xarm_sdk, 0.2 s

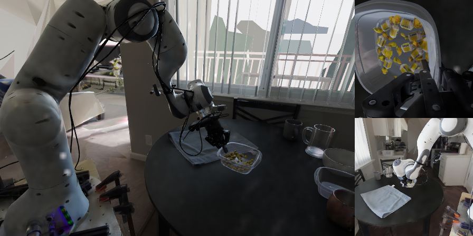R 649 -39 91, 17 -51 -84, -27 80 -54, 16. Camera 62 -544 570, 50 77 -39, 84 -54 1
arm.set_servo_cartesian([649.4, -38.5, 90.7, -147.4, -0.1, -161.4])
arm.set_gripper_position(156)

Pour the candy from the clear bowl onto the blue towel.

arm.set_servo_cartesian([662.0, 5.5, 128.6, -150.0, -0.1, -166.0])
arm.set_gripper_position(2)
